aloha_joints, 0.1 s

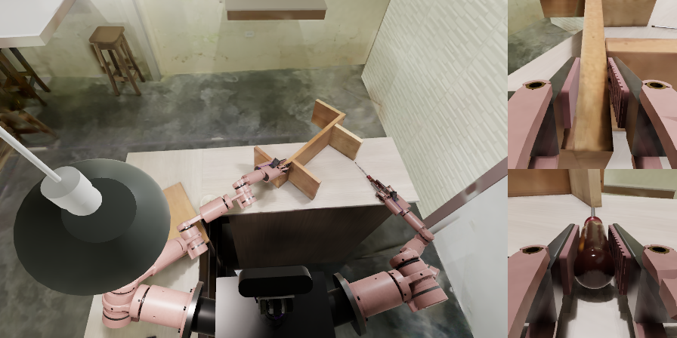R joints -93 64 142 -32 116 79 -119, 554 -612 19, 91 40 -13, 40 -92 0, 22. L joints -140 -114 133 -54 -2 38 -25, 604 -136 180, 58 -67 -47, -76 -65 0, 21. Camera -119 45 1260, 54 -2 -84, -5 -100 -1
[-2.450, -1.994, 2.317, -0.942, -0.029, 0.660, -0.443, 0.25, -1.620, 1.126, 2.478, -0.555, 2.030, 1.379, -2.074, 0.27]

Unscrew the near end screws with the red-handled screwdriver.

[-2.450, -1.994, 2.317, -0.942, -0.029, 0.660, -0.443, 0.00, -1.638, 1.140, 2.478, -0.598, 2.030, 1.398, -2.041, 0.22]
